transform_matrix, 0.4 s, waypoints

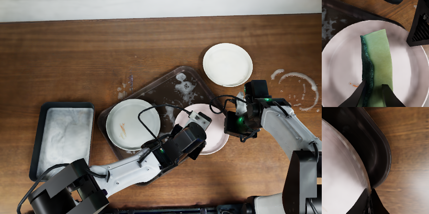R 266 -212 36, 5 25 -97, -17 -95 -25, 4. L 249 -98 75, 49 -49 -72, -62 -78 10, 17. Camera 32 21 894, 35 -1 -93, -3 -100 0
right matrix: 0.983 -0.175 0.054 0.266 -0.183 -0.951 0.248 -0.212 0.008 -0.254 -0.967 0.036; gripper: 0.004
left matrix: 0.613 -0.617 0.493 0.249 -0.394 -0.780 -0.487 -0.098 0.684 0.105 -0.721 0.075; gripper: 0.017

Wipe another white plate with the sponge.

right matrix: 0.983 -0.174 0.055 0.266 -0.182 -0.952 0.248 -0.212 0.009 -0.254 -0.967 0.036; gripper: 0.000
left matrix: 0.613 -0.618 0.491 0.249 -0.393 -0.779 -0.489 -0.100 0.685 0.107 -0.721 0.052; gripper: 0.000
